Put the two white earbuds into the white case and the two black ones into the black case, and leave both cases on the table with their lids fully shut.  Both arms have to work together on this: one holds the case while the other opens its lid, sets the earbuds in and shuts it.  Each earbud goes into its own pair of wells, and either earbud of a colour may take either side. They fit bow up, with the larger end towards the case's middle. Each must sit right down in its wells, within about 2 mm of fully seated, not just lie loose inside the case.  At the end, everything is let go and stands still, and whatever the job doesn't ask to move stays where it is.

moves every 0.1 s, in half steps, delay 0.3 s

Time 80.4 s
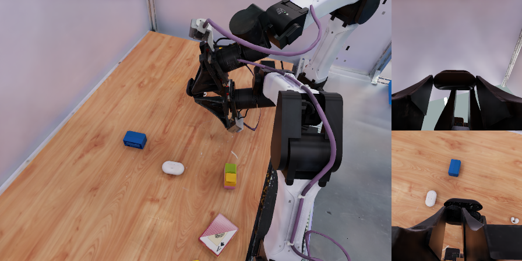C552 R498611374413549501503504600026 L503624380404525512487496401068

R507504499
R507500502
R507500502 L500496500
R507498502 L500494500
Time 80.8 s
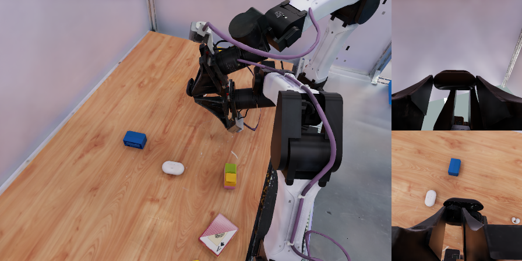C552 R498613374412548501503504600026 L503625380404526512486496401068

R507498502 L500494500
R507498502500502500504 L500494500
R507498505 L500496500
R505498503 L500496500
R505498506 L500494500
R504500505 L500496500
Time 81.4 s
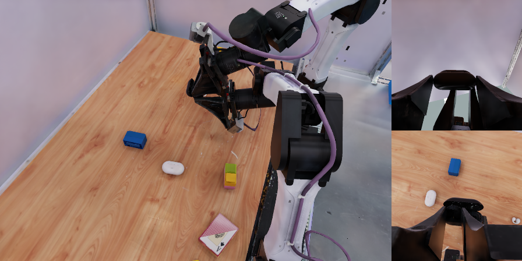C552 R498613374412548500503504600028 L503625380404526512486496401068

R504502505 L500496500
R504502505 L500496500
R503502503 L500496500
R501498504 L500496500
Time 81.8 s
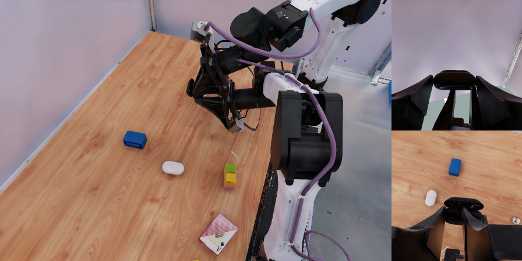C552 R499612374412548501503504600029 L503625380404526512486496401068

R499494506 L500496500
R504478505 L500496500
R509462505 L500496500
R520452502 L500496500
R524448501 L497496500
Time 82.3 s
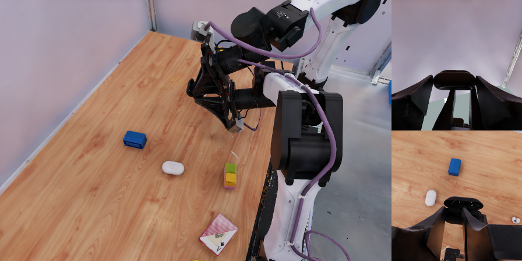C552 R499612374412548501503504600029 L503625380404526512486496401068

R520456499
R509464495
R498472494494500505500
R492474491494498505500
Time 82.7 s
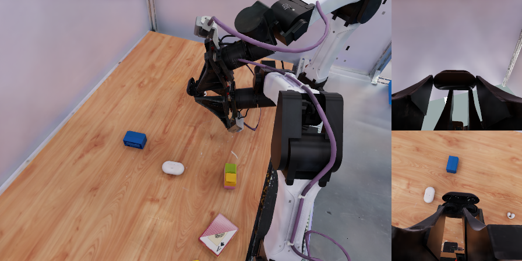C552 R503609376413550503504502600029 L503624380404525512486496401068

R490472488492498506500
R490470488494498508500
R490474488494498508500
R494484489494498505500
